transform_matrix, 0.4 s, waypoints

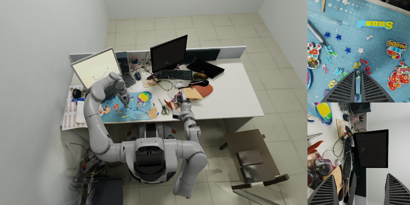R 439 -240 286, 94 2 -33, 33 2 94, 119. L 561 220 14, 0 0 -100, -34 94 0, 12. Camera -189 -26 1308, 50 -1 -87, -4 -100 -2
right matrix: -0.027 0.327 0.945 0.439 1.000 0.016 0.023 -0.240 -0.008 0.945 -0.328 0.286; gripper: 0.119
left matrix: -0.942 -0.336 -0.005 0.561 -0.336 0.942 -0.003 0.220 0.005 -0.001 -1.000 0.014; gripper: 0.012

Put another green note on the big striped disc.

left matrix: -0.941 -0.339 0.000 0.561 -0.339 0.941 -0.004 0.221 0.001 -0.004 -1.000 0.015; gripper: 0.000
